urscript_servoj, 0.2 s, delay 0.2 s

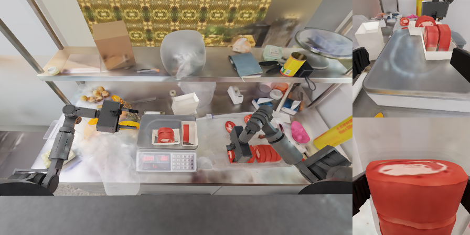R joints 121 -61 -119 -98 35 116 -46, 396 -319 34, 0 0 -100, 100 3 0, 78. L joints 67 68 79 73 -80 -91 -100, 522 215 194, 4 -95 -31, -100 -4 0, 96. Torso joints 147. Base. Camera 62 1 851, 58 0 -81, 0 -100 0
servoj([2.1046, -1.0683, -2.0729, -1.7019, 0.6070, 2.0167, -0.7960]) # right
rq_move(47) # right
servoj([1.1701, 1.1800, 1.3850, 1.2690, -1.4036, -1.5908, -1.7524]) # left
rq_move(1) # left
set_torso([0.147])
set_base([0.000, 0.000, 0.0000])

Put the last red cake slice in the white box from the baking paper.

servoj([2.1005, -1.0666, -2.0751, -1.6977, 0.6058, 2.0087, -0.7993]) # right
rq_move(69) # right
set_base([0.000, 0.000, 0.0001])
